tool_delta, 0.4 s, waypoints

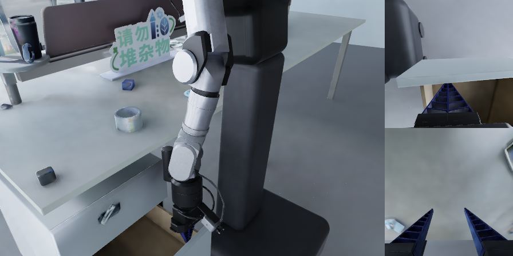R 41 382 1398, 0 100 1, 61 -1 79, 71. L -14 767 605, 4 98 -18, -64 -11 -76, 0. Camera 754, 0 51 86, 100 0 0

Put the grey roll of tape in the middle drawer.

R500500500500500500501 L510521411500500500546
